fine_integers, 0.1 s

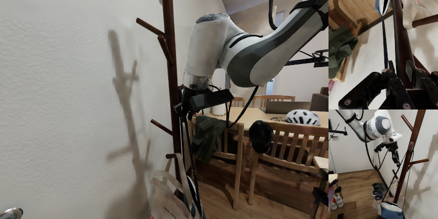R 596 43 309, 39 -30 -87, 51 86 -7, 27. Camera 358 470 477, 63 -74 -24, -78 -62 -9
59614,4285,30887,6754,25628,-2747,2732

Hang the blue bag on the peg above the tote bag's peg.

59967,3660,30981,6754,25609,-2813,2758
